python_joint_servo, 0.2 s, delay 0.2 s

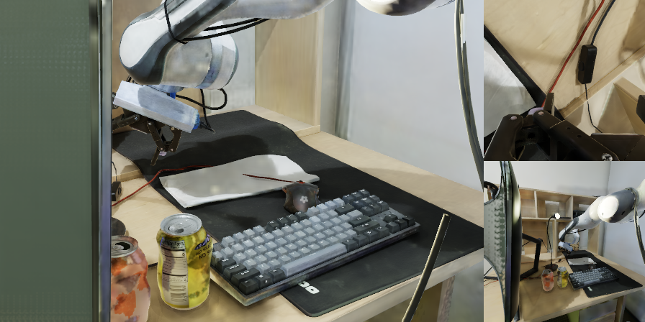R joints 21 61 -4 -66 22 151 30, 818 286 84, 36 26 -90, 41 82 40, 88. Camera -197 609 484, 81 -45 -37, -48 -87 0
arm.servo_j([0.364, 1.059, -0.064, -1.145, 0.378, 2.632, 0.531])
arm.gripper.move(0.088)

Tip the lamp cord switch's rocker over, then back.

finish()
